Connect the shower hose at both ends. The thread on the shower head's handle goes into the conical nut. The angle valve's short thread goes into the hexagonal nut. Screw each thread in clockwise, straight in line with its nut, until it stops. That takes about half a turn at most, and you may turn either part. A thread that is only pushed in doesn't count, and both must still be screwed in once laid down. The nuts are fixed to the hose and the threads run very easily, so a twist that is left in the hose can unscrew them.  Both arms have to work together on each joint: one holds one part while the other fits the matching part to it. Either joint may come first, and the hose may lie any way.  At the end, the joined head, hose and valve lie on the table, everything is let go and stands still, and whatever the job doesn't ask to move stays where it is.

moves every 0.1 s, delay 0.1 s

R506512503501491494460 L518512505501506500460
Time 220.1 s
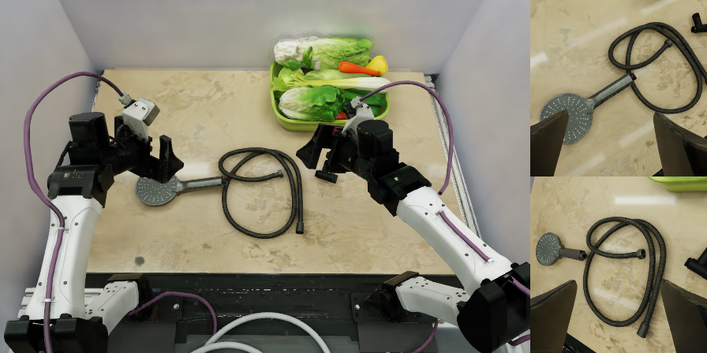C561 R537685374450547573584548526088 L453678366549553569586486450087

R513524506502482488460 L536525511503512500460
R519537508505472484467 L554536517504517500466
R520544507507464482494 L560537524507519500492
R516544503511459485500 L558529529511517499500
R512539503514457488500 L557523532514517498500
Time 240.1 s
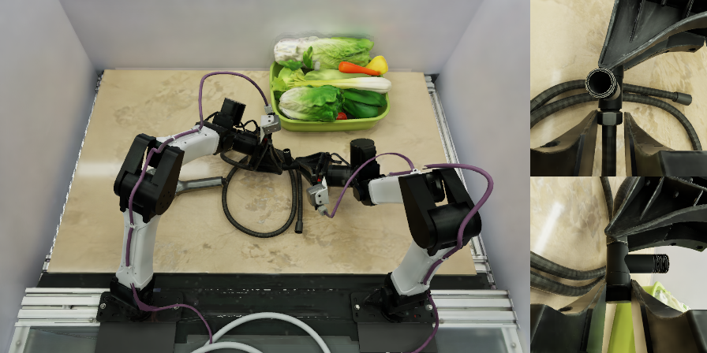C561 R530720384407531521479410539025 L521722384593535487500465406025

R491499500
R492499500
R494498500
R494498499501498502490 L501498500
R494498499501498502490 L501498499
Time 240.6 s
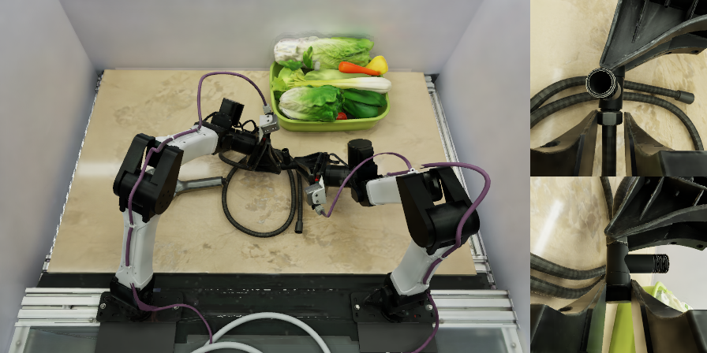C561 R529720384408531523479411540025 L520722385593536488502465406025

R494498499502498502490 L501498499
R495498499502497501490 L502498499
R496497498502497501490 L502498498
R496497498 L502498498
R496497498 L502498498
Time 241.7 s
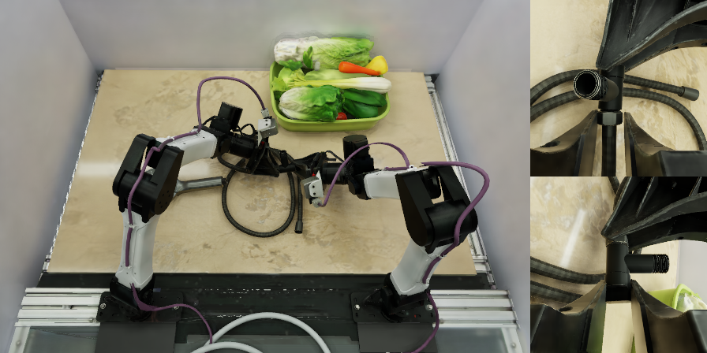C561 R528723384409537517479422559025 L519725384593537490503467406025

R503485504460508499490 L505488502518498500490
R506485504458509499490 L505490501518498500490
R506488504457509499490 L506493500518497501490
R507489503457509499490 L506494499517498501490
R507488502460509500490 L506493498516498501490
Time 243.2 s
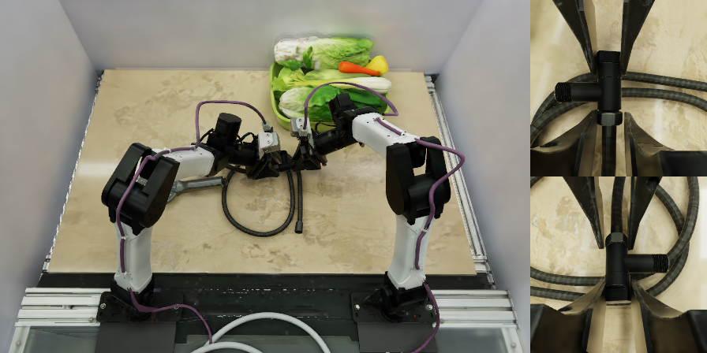C561 R527722386415552489489504599025 L519725385591540509511497401025

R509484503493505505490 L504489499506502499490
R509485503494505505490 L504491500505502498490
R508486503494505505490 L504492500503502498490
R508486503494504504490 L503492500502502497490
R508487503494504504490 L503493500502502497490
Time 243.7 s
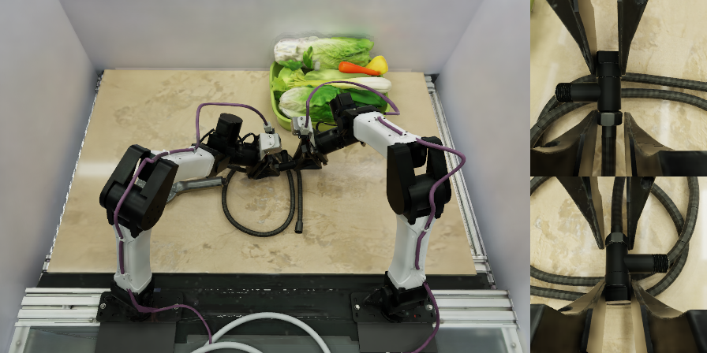C561 R528721385415551489490505599025 L519724385591541510511501401025

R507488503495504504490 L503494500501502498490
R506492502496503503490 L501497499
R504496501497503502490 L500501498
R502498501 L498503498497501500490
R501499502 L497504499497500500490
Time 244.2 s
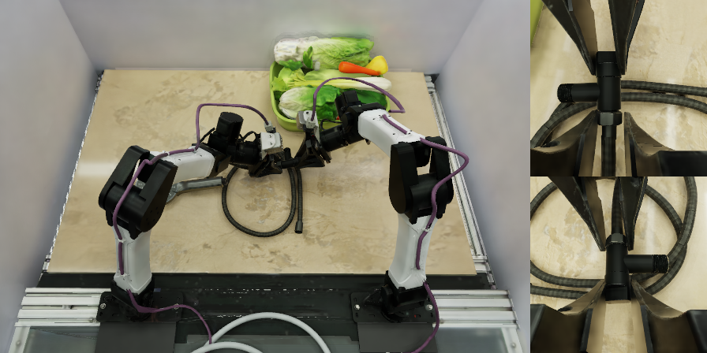C561 R529718386412547489493511599025 L521721385592538511510505401025

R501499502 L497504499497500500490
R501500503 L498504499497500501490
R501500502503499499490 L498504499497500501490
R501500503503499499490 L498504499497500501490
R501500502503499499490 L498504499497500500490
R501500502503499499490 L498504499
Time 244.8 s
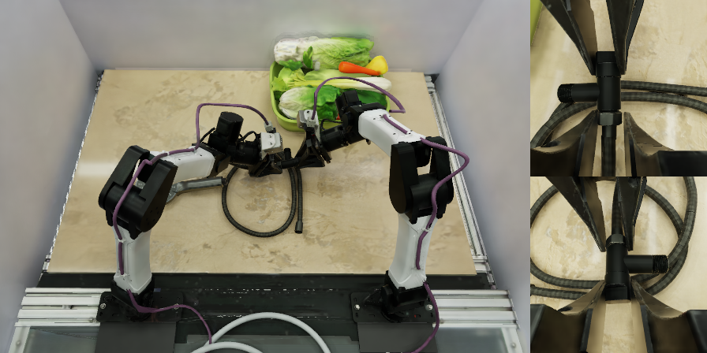C561 R529718386412546489494512599025 L521721385592538510509505401025

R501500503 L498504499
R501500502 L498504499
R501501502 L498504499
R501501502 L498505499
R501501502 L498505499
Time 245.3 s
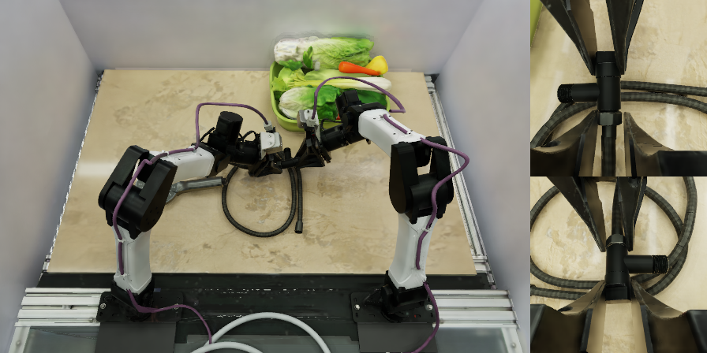C561 R529718386412546489494512599025 L521721385592538510509505400025

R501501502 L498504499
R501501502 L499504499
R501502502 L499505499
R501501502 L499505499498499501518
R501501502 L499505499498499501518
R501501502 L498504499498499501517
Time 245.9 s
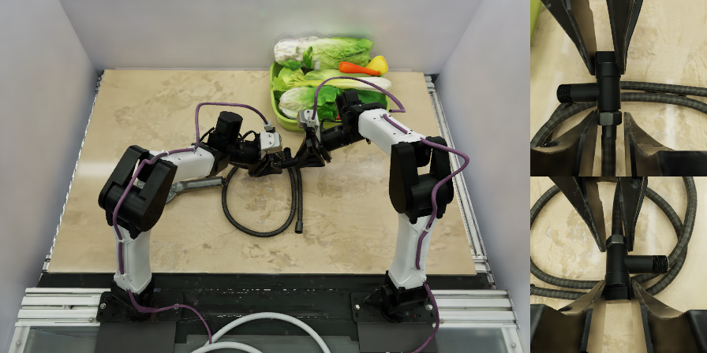C561 R529717386412546489493510599025 L521721384592537508508504400033

L497504503500497502500
R500503498498502501490 L490496503500497503500
R499505497498502502490 L483488502500497503500
R497515493498503507490 L472482500500497503510
R496524490498505512490 L462475497500498504510
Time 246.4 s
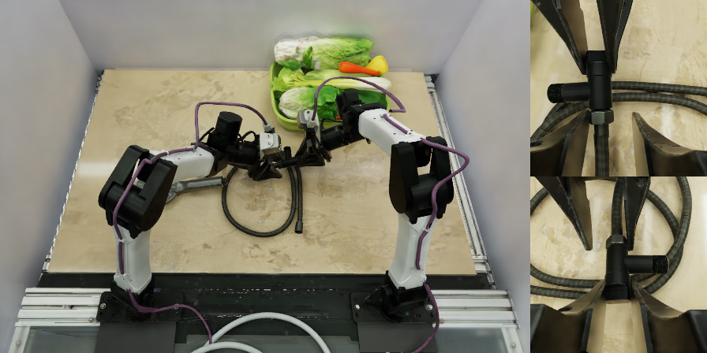C561 R529718386412546489492508599025 L520721383593537506506502400044

R496530490497505513490 L447479494501498506507
R494526489495504513490 L436489495504498509500
R491513492495501512490 L429504494504498512500
R491511490494500510490 L427515492503499514500
R492510486491499508490 L426519489502500515500
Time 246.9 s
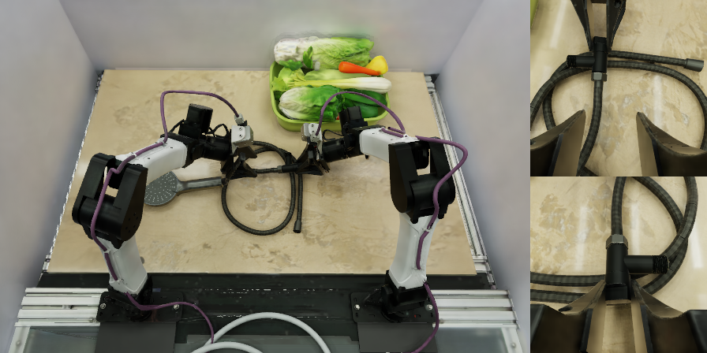C561 R530728388409541498498501600025 L501715381592540505507497400051

R493511481489498507490 L424518486503502515500
R494510478487498506490 L425515485503503515500
R494509477487498506490 L428511486505504515500
R494508477486498506490 L441506489505505514500
R494508476486498506490 L452507490505505513500
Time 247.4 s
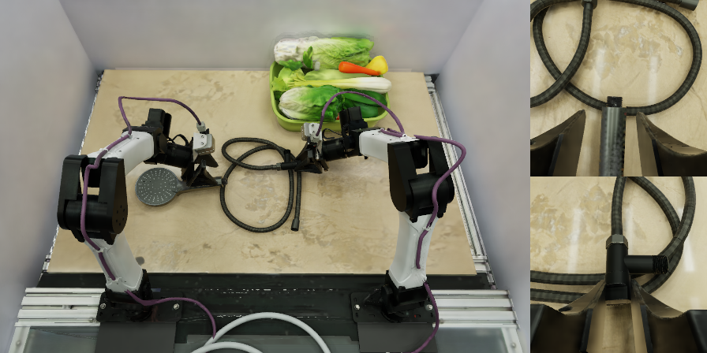C561 R529729390408540499498498600025 L475720377587549505509494401051

R495507478487498505519 L468508491504505512500
R496504482490498504519 L479510493503504511500
R497501487493498503518 L485510497502503511500
R499504492495499500500 L486510499502502511500
R502507495496500498500 L486510501502502511500
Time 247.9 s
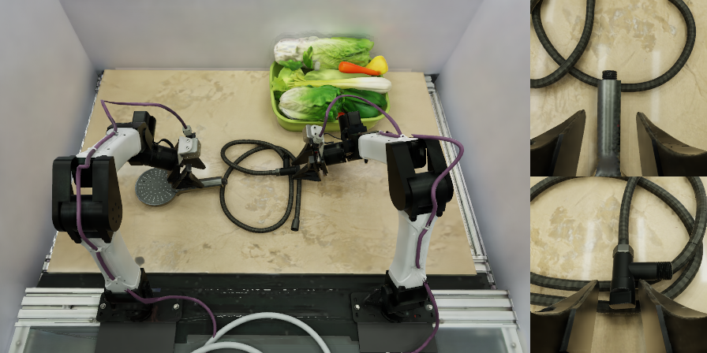C561 R528729385406532494496506600043 L469719375587550503505497400051

R503508497497501497500 L487510502502502511500
R503506499499501497500 L487509502502501510500
R502505499499501497500 L489509501501500508500
R502505499499501497500 L491508500500500507500
R502505500499501497500 L494506500500500505500
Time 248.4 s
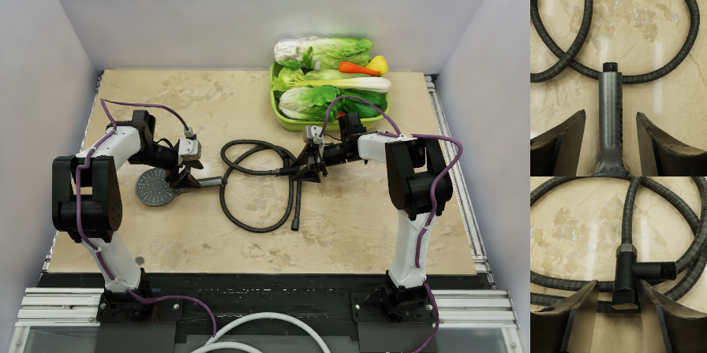C561 R528729385405532493496508600043 L467721375584555503504500400051

R503505500499501497500 L496504500
R502504500
R502503500
R501502501
L501498501
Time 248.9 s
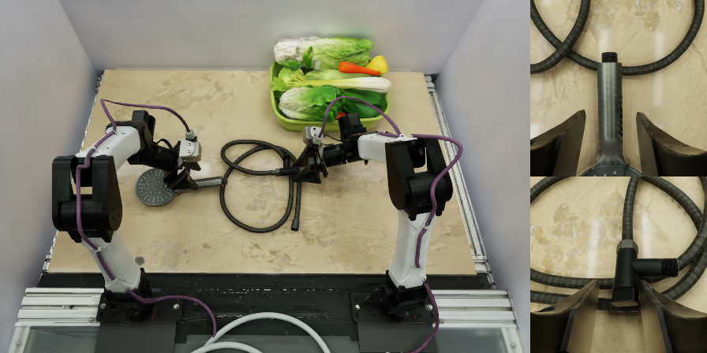C561 R528730384406534494497509600043 L465722375581558503503499400051

L501498501
L501498501
R499499502
R499499502
R499499502
R499498501
R500498501
hold
R500498501
R499498500
R499498500
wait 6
R504482502500500500500
R509466502499501499500
R510460498491503494495
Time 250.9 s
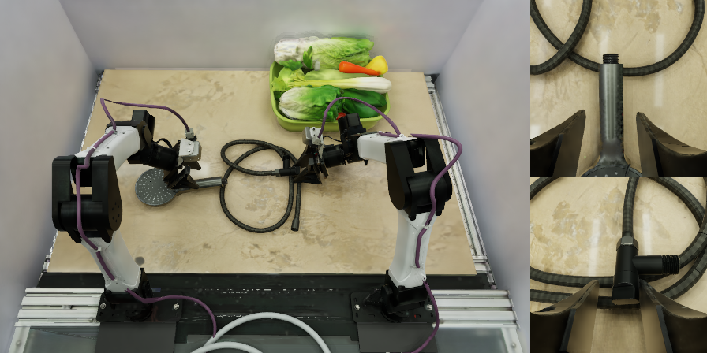C561 R529731384407535493497511599043 L465722375582558503503500400051

R510456494485506489495
R506466485474511480500
R504482474463516472500
R502495467456522465500
R500501462453525461500
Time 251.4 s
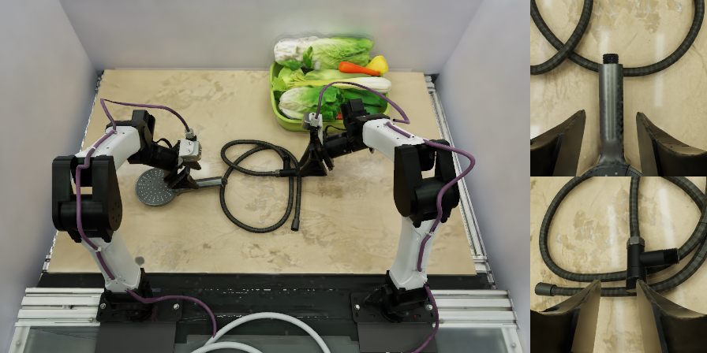C561 R531721381413548492510534593039 L465722375582558503503500400051

R501501461456532457500
R503498463459537454500
R505498465466542453500
R505496467472545453500
R506495469480548453500
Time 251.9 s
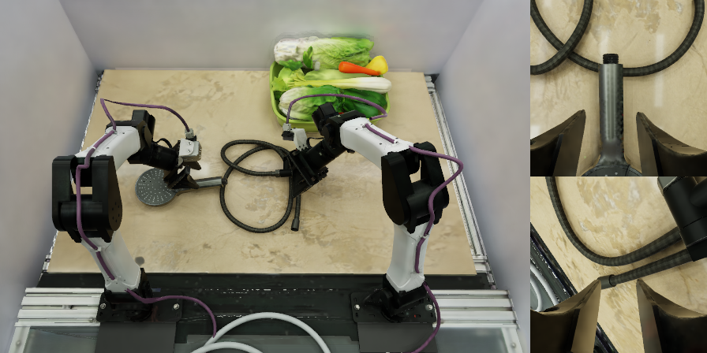C561 R529725365441579482560558555039 L465722375582558503503500400051

R506496469486551453500
R507498469492552454500
R509501469497552456500
R511501476501543463500
R512499485504535471500
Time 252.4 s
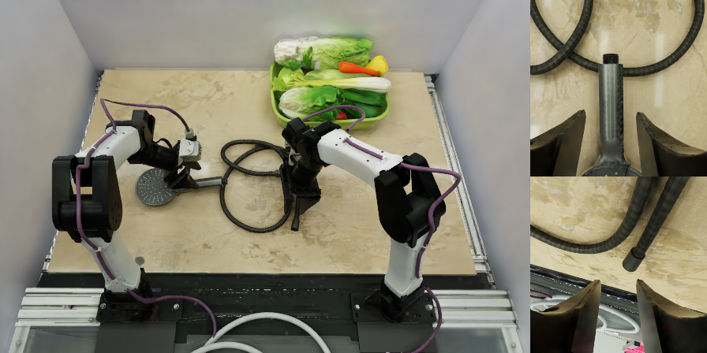C561 R527725352479597487597522505039 L465722375582558503503500400051

R512497495505524480500
R512496500505516487500
R511495502505509491500
R509494501504504494500
R508494500504502495500
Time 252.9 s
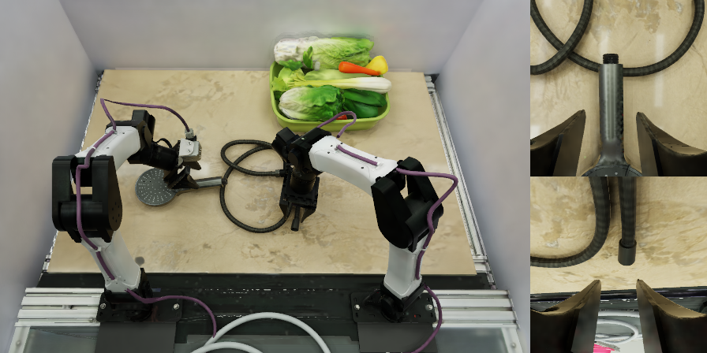C561 R528727349494599491598504482039 L465722375582558503503500400051

R508494500504501496500
R506494500503500496500
R504496500502500497500
R502500500
hold
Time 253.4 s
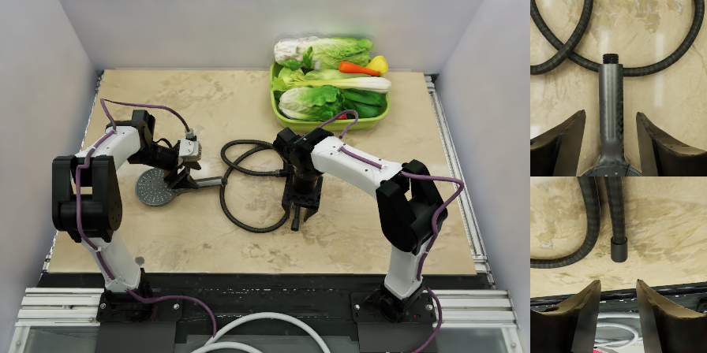C561 R530725349498600494598501480039 L465722375582558503503500400051

hold
R498500501
R498500501
R498500501
R498500501
R498500501
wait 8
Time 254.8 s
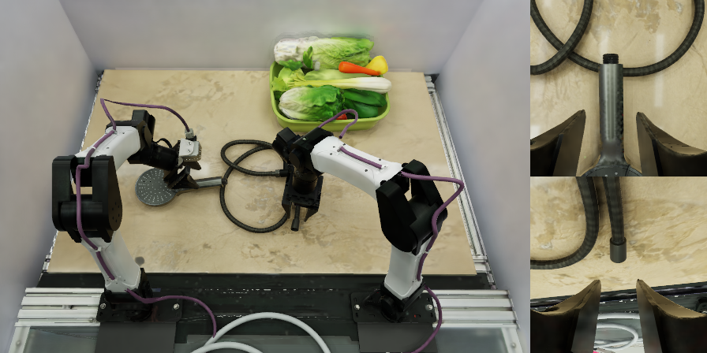C561 R530725349498600495598500480039 L465722375582558503503500400051

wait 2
R500514500 L503512500
R499526500 L505524500
R500534500 L506531500
R502538497 L508534498
R502534497 L507529499
R501529499 L507524500
R501522499 L506517499
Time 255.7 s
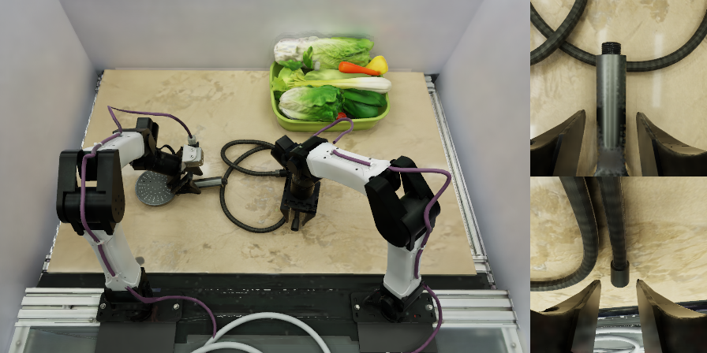C561 R530734349499600495598500480039 L465731376582558503505498400051

R502517498 L505513498
R503512497 L505509497
R503510496 L505507495
R504509495 L505507494
R505509494 L505506493
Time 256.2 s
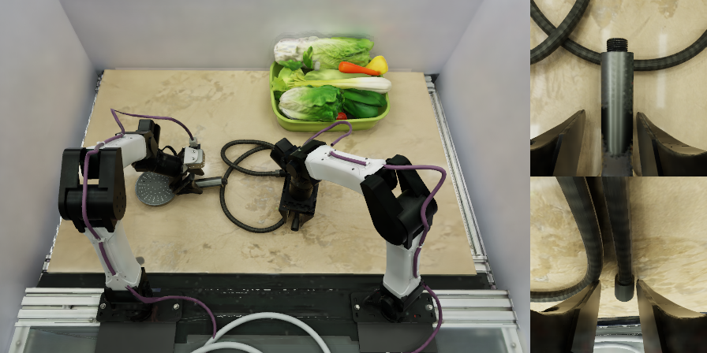C561 R529737350497600496598502480039 L466733377582558504505500400051

R505509494 L505506493
R505509494 L504505494
R504508495 L502503497
R502504497
R501501499500500500461 L500500500500499500460
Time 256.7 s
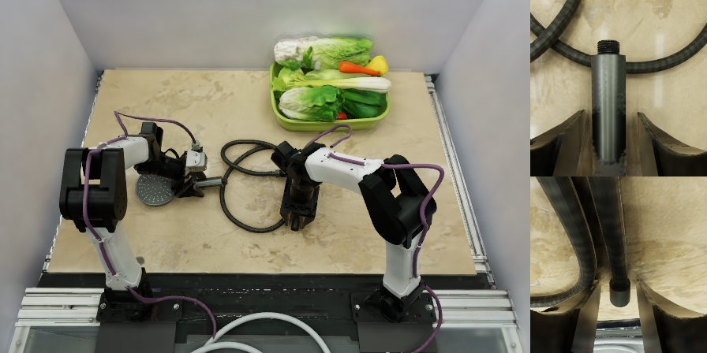C561 R530739349498600495598501480039 L467735375582558503504499400051

R500500500500500500461 L500500500500499500460
R500500500500500500475 L500500500500499500460
R500499500500500501479 L499500500500500500471
R500499500500500501479 L499500499501500500470
R500500500500500500479 L499500499501500500470
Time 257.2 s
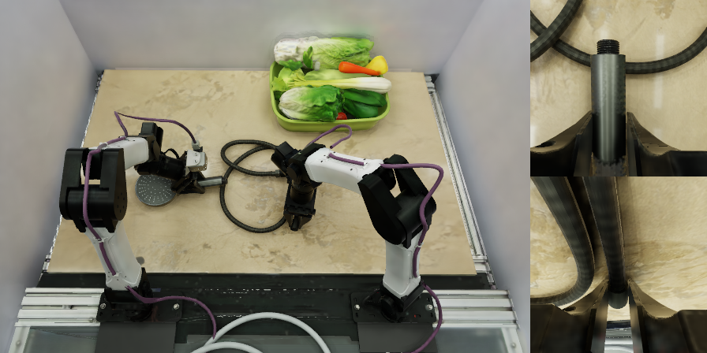C561 R530739349499600495598500480022 L467735376582557503505499400030

L499500499
hold
hold
hold
hold
R500488500 L500487498499500501490
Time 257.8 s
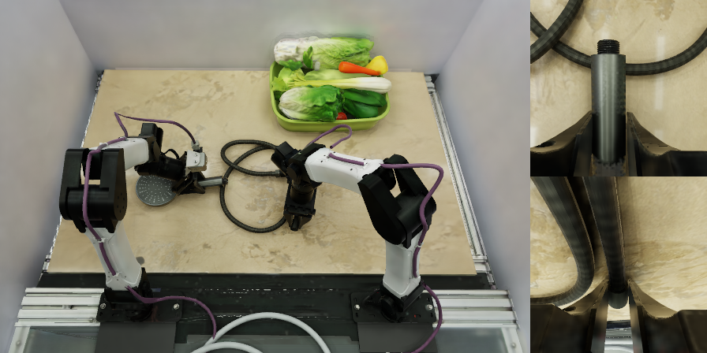C561 R530739349499600495598500480022 L467735376582557504505499400030

R499477500500501501490 L501475497497499501490
R495470503502507504490 L507467489490495501490
R490463507503513508490 L512460483483491501490
R483464512505522513490 L520461476475486501490
R478468518507530517490 L525467469467482501490
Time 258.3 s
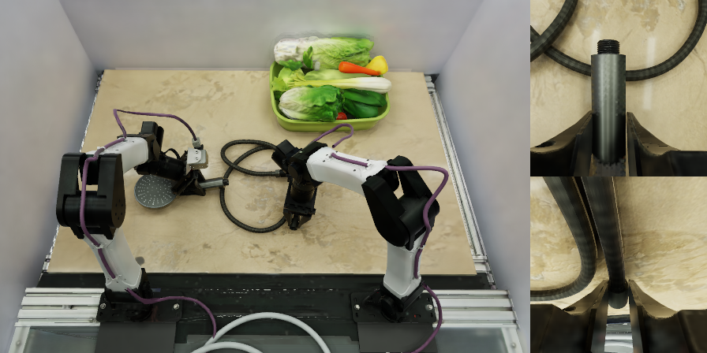C561 R529736349496600495597503476022 L469729371582557501509489401030

R474474521507535520490 L527474464461478502490
R473479525506538523490 L527479459457476503490
R469479530505540526490 L528480457454474505490
R466478533504542529490 L529478458454473506490
R468478533503539527490 L529477459455473506490
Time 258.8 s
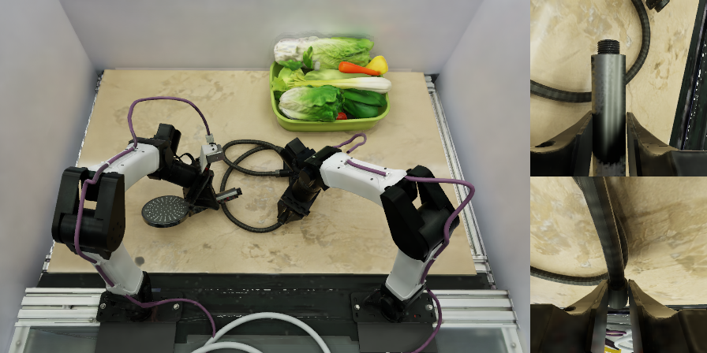C561 R521731351475597503580522444022 L480723356581558492530448420030

R472477534503535525490 L529478462456472507490
R479477531503526520490 L528480471462474506490
R486480527504520515490 L528483480466477506490
R492482523504514510490 L527488495476482504490
R497484520504510507490 L526493507484486503490
